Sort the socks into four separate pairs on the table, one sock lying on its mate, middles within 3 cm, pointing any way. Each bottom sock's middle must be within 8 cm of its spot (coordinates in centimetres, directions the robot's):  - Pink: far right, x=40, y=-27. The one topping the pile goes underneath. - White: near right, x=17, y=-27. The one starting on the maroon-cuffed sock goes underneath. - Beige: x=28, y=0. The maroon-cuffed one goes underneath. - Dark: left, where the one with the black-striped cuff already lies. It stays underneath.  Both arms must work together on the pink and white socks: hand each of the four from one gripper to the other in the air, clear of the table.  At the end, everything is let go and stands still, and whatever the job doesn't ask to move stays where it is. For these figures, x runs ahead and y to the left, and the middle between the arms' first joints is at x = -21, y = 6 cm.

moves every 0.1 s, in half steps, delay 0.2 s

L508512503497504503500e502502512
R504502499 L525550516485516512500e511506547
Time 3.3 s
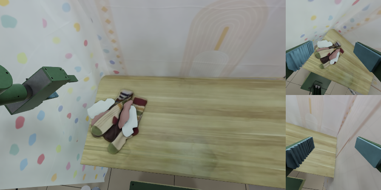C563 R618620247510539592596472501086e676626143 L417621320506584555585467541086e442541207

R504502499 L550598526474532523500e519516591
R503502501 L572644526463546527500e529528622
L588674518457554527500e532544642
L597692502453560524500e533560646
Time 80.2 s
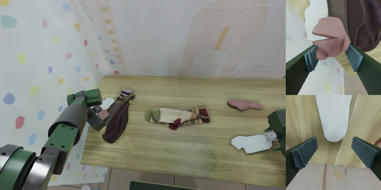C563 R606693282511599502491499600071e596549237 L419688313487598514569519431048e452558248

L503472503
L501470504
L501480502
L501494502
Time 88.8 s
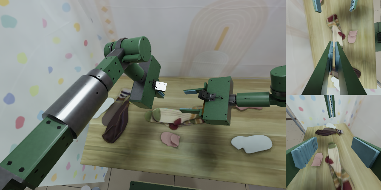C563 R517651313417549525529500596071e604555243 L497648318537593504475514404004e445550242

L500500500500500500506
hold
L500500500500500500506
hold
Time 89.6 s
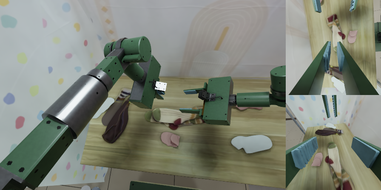C563 R517651313417549525529500596071e604555243 L497648318537593504475514404033e445550242

L500500500500500500522
L500500500500500500505
hold
hold
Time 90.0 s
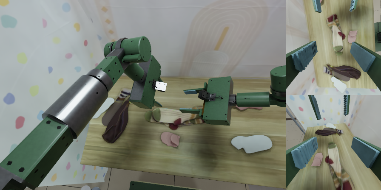C563 R517651313417549525529500596071e604555243 L497648318537593504475514404072e445550242

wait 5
L504514494e502500499
L511552479501500504500e512504498
L520596456504502509500e526512495
L523628431505506513500e536516493
L519642414506508515500e538520494
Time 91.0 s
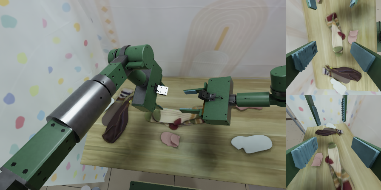C563 R517651313417549525529500596071e604555243 L500658314534594506475515404072e448551242

L514638401505512513500e540522493
L508620401506514511500e536520493
L502592416505512509500e529516493
L499554447502508506500e518510496
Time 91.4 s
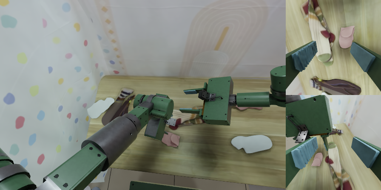C563 R517651313417549525529500596071e604555243 L503686295526596508466517407072e454555241

L499520479e508504499
L501504497
hold
hold
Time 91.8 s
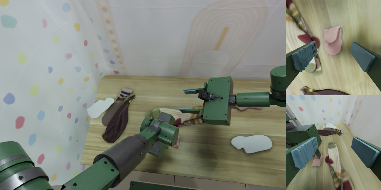C563 R517651313417549525529500596071e604555243 L503693287524597507462516409072e458557240

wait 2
R509494496 L508508499496500500500
R519488495 L518514497490498502500
R523486493 L523518498487498500500e527526509
R523486493 L521518499489500500500e526528507
R521488494 L519516499492500501500
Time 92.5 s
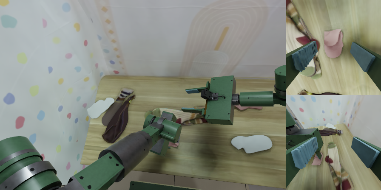C563 R520649313417549526529500596071e605554241 L506695288524597502463511408072e460559243

R519490495 L516514498492500501500
R516490496 L515512499492500501500
R514490497 L508514499
R513492495 L504514499
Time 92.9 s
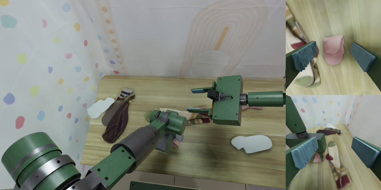C563 R524647312417549526529500596071e607552238 L510698287523597496463505407072e463564245

R511494496 L502512499
R512494498 L502510499
R510494498 L502510499
R509494496 L502510499
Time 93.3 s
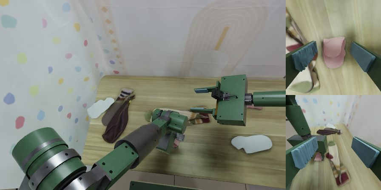C563 R526646311417549526529500596071e608551237 L510700288523597496463504407072e464566247

R507494497 L502510499
R507494497 L502508499
R507496497 L502506499
R506496500 L502506499
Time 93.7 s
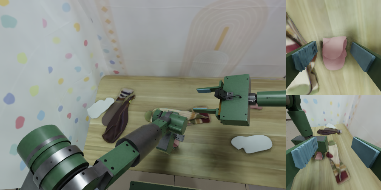C563 R528644310417549526529500596071e609551235 L510702288523597496463504407072e464567248

R506496500 L502506499
R506498498 L502506499
R506498498 L502506499
R506496498 L502504499
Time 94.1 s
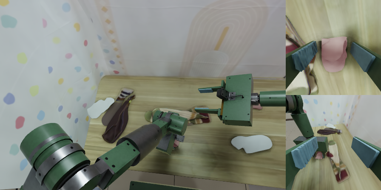C563 R529644310417549526529500596071e609550234 L510704287523597496463504407072e464567249

R506496498 L502504499
R506496498 L502506499
R506496498 L502506499
R506498498 L502506499
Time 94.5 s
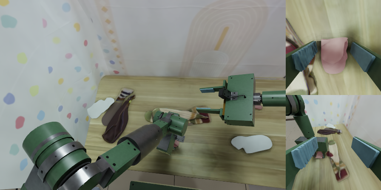C563 R531643310417549526529500596071e610550234 L511705287523597496463504407072e464568250

R506498498 L502506499
hold
L500500500500500500495
L500500500500500500495
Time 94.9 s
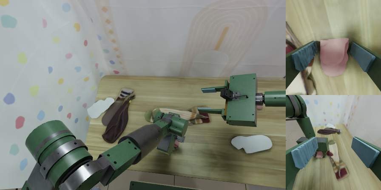C563 R531643309417549526529500596071e610549233 L511706287523597496463504407072e464568251

L500500500500500500493
L500500500500500500493
L500500500500500500493
L500500500500500500493
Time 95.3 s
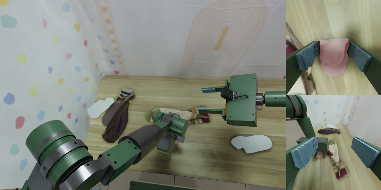C563 R531643309417549526529500596071e610549233 L511706287523597496463504407062e464568251

L500500500500500500493
L500500500500500500493
L500500500500500500493
L500500500500500500493
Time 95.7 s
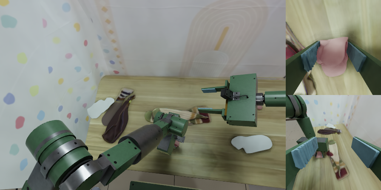C563 R531643309417549526529500596071e610549233 L511706287523597496463504407053e464568251

L500500500500500500495
L500500500500500500495
L500500500500500500506
hold
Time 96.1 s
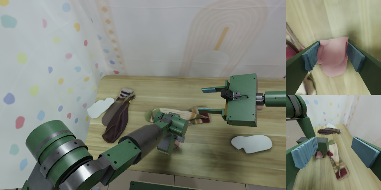C563 R531643309417549526529500596071e610549233 L511706287523597496463504407053e464568251

hold
hold
L498488501500500500508
L494476502
L492472501
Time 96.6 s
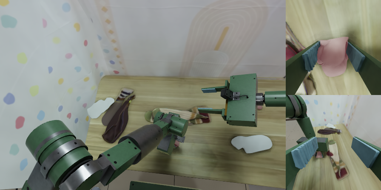C563 R532643309417549526529500596071e610549233 L511706287523597495463504407053e464568250

L492472501e503484473
L494472500e506486470
L494472502
L496484501
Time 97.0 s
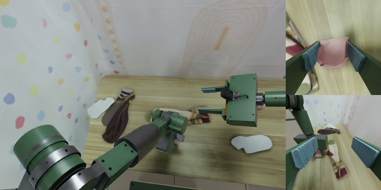C563 R532643309417549526529500596071e610549233 L510699287523597495463504407053e463565247

L494482502
L494476500
L494472500
L492472501
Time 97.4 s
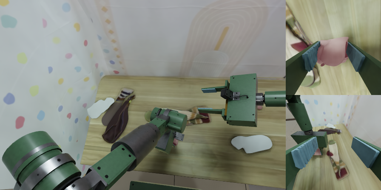C563 R532643309417549526529500596071e610549233 L509695288523597496463504407053e462562244

L493472503
L493472503e497488480
L496482500e502494482
L500494500
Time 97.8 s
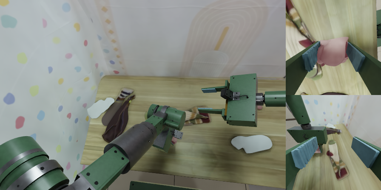C563 R532643309417549526529500596071e610549233 L508689287523597495463504407053e460560242

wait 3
Le498500501
L501500502500496500500e499500503
L500498504498492501500e499500503
L500496506496490501500e501502502
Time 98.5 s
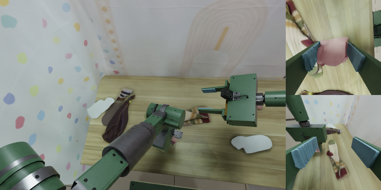C563 R532643309417549526529500596071e610549233 L507688288523597496464504407053e460559240

L500496506496486500500e500502504
L499494509494482500500e500502504
L500492511494478502500e500502506
L501492515494474502500e500502506
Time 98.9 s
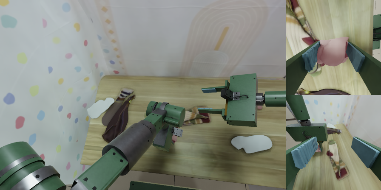C563 R532643309417549526529500596071e610549233 L507687289523597494473501404053e460559241

L499492515493472503500e501504508
L498490518491470504500e499504509
L498490518491468504500e499504509
L498490518491466505500e499504509
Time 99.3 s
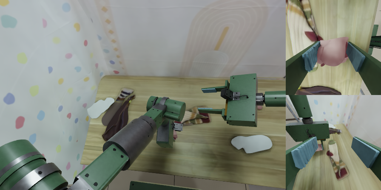C563 R532643309417549526529500596071e610549233 L507685292522597494494495400053e461560242

L498488518491464505500e499504509
L497486520491462504500e499506509
L496486523489460506500e500506511
L495486521489458506500e500508513
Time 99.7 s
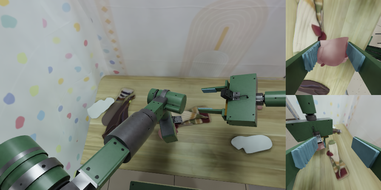C563 R532643309417549526529500596071e610549233 L506683296520598493521488403053e461561244

L495486521489456506500e500506511
L496484523489454506500e500506511
L493484522490454508500e500508513
L491484522488454509500e499508513
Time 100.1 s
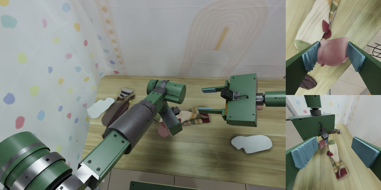C563 R532643309417549526529500596071e610549233 L506680301518598491552483416053e461562246

L491484522488454509500e499508513
L491484522491452510500e500508513
L491482522491452510500e500506511
L490480523491452510500e498508511
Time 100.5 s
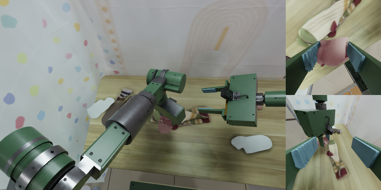C563 R532643309417549526529500596071e610549233 L504676305516598489579481442053e461564248

L489482521491450510500e498508511
L488482519492450512500e500508511
L488482519492450512500e500508511
L488482519493452511500e499508513
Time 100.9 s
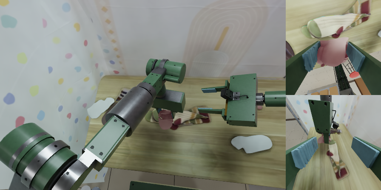C563 R532643309417549526529500596071e610549233 L502672309512598488596485476053e461566251

L486482520493452511500e498508511
L486482520493452511500e500510513
L487482518493454511500e500510513
L487482516494456513500e498508511
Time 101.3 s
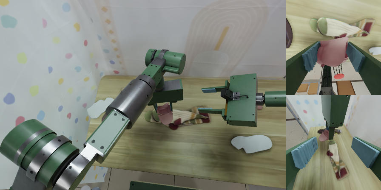C563 R532643309417549526529500596071e610549233 L499668314509599486599493512053e461567253

L486482514496456512500e498508511
L486484514496456512500e499506509
L488484513496458512500e500508511
L488484513498460511500e499508509
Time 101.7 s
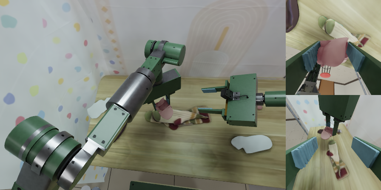C563 R532643309417549526529500596071e610549233 L496664316505599485590502545053e460569255

L487486511497462510500e499506509
L487486511497464510500e499508509
L489486511497466510500e499506509
L490488508499470509500e498506507
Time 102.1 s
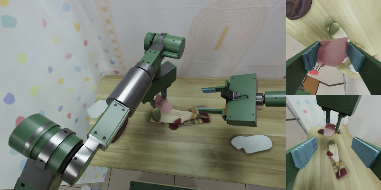C563 R532643309417549526529500596071e610549233 L493661319502599484573510568053e460570257

L490490508499472509500e500504504
L490490508499474509500e500504506
L492492507501478508500e500504504
L493492505500480506500e499502503
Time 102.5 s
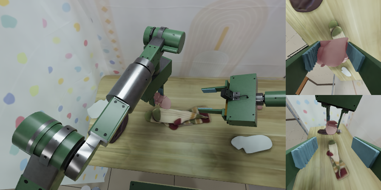C563 R532643309417549526529500596071e610549233 L492658320499598482556515581053e460572258

L493494505500482504500e499502503
L495496504500486504500e499502503
L497496503501490502500e499502503
Le500500500
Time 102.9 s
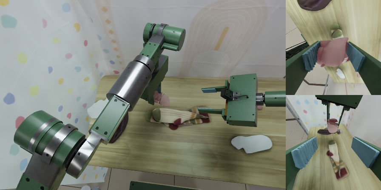C563 R532643309417549526529500596071e610549233 L490657321497598482545517588053e460572259

Le498500501
hold
hold
hold
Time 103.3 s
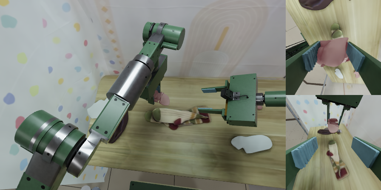C563 R532643309417549526529500596071e610549233 L490657321498598482543517589053e460572259

hold
R488510502499500496500e497504508
R460532508495498491500e489516528
R425550516493496488500e480530550
R398556524495496487500e473542566
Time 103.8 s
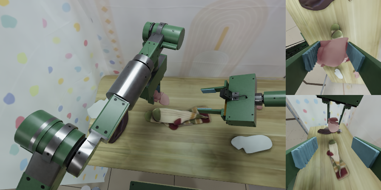C563 R529645309418552524529502596071e609551236 L490657321498598482543517589053e460572259

R387542530501498491500e473546566
R395522529504502499500e476542554
R431508520e483528534
R472504506e493512515
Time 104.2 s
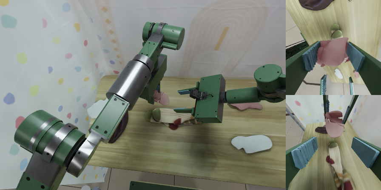C563 R507654315421557523529501596071e605558246 L490657321498598482543517589053e460572259

R494500500
R498500501
hold
hold
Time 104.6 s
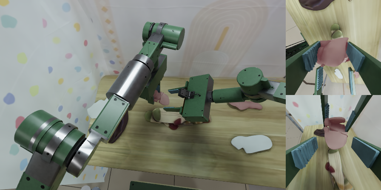C563 R503654316421557523529501596071e602560249 L490657321498598482543517589053e460572259

R501502508495494493507
R500504513489490489507
R499504513487490488500
R497504510490492491500
R494508502492492490500
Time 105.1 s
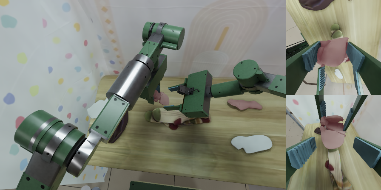C563 R504655319424562516525506597078e596560250 L490657321498598482543517589053e460572259

R493510498492492490500
R493510498492492490500
R495510498493494492500
R493508498493494494500
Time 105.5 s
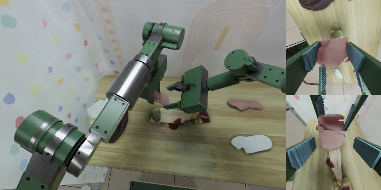C563 R502656319427568508520510597078e589561251 L490657321498598482543517589053e460572259

R495506498493494494500
R495508498493494494495
R495508498493496494495
R493508498494496496493
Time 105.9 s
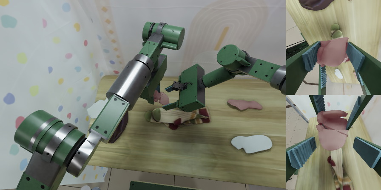C563 R501657319430572502517514598075e584562253 L490657321498598482543517589053e460572259

R496508500496496495494
R496508500493496494500
R495506498493494494500
R495508498495494493500
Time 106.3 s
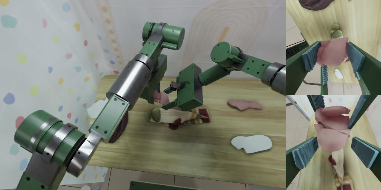C563 R501659318433574497515518597069e580564255 L490657321498598482543517589053e460572259

R495508498496496495500
R495506498497496497500e502512512
R498502501497498499495e507510508
R497502499498500501495
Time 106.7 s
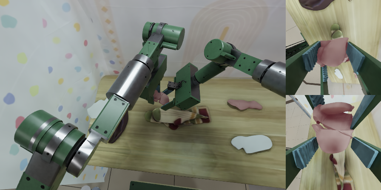C563 R500660318437577492512520597069e577566256 L490657321498598482543517589053e460572259

R500500500500500500493
R500500500500500500493
R500500500500500500493
R500500500500500500493
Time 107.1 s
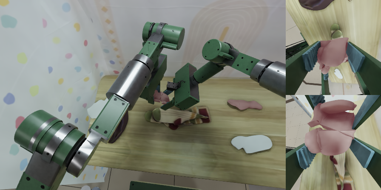C563 R499660318436577491511520597061e577567257 L490657322498598482543517589053e460572259

R500500500500500500493
R500500500500500500493
R500500500500500500495
R500500500500500500495
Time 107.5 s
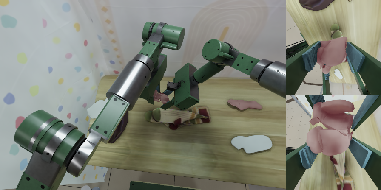C563 R499660318436577491511520597057e577567257 L490657322497598483542517589053e460572259

R500500500500500500506
hold
hold
hold
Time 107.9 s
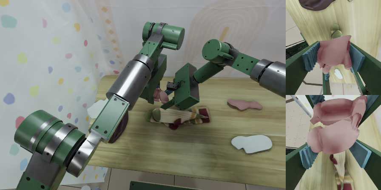C563 R499660318436577491511520597057e577567257 L490657322497598483542517589053e460572259

R500500500500500500508 L500500500501500502533
L500500500501500502533
L500500500498500501519
hold
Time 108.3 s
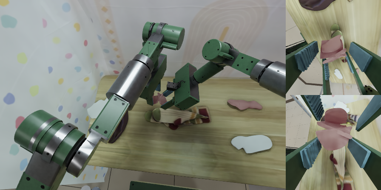C563 R499660318436577491511521597056e577567257 L490657322497598483542517589085e460572259

hold
hold
L500494500
L500488500
